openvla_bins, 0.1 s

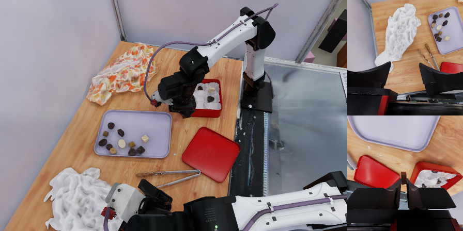R 49 -9 863, -20 56 80, -15 -83 54, 15. L -88 255 534, -70 11 71, 39 -77 51, 86. Camera 817, -1 -55 -83

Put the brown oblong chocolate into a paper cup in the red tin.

147 118 134 129 131 124 23 128 128 128 128 128 128 255
